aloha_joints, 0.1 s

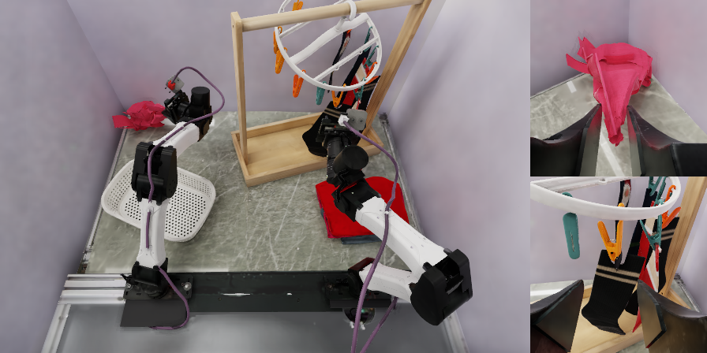R joints 30 64 48 30 36 -8, 369 -209 368, 98 -11 18, -12 -99 2, 55. L joints -13 133 104 9 -72 -17, 579 337 182, 49 86 -11, 87 -50 -3, 27. Camera -176 5 957, 52 -2 -85, 0 -100 2
[-0.219, 2.313, 1.813, 0.151, -1.255, -0.295, 0.32, 0.519, 1.125, 0.838, 0.516, 0.628, -0.148, 0.64]

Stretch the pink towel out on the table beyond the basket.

[-0.249, 2.263, 1.727, 0.161, -1.250, -0.327, 0.00, 0.519, 1.125, 0.838, 0.516, 0.628, -0.148, 0.63]
